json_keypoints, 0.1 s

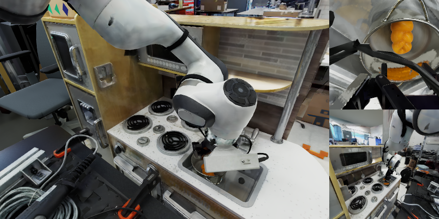R 627 -112 18, 27 26 -93, -70 71 -1, 51. Camera 197 -310 509, 62 57 -54, 66 -75 -5
{"arm": {"points": [594.6, -143.0, 129.0, 652.2, -137.0, 18.1, 602.1, -86.6, 17.6]}}

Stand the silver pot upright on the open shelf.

{"arm": {"points": [552.1, -155.0, 147.4, 614.1, -118.5, 47.7, 572.2, -84.4, 48.8]}}
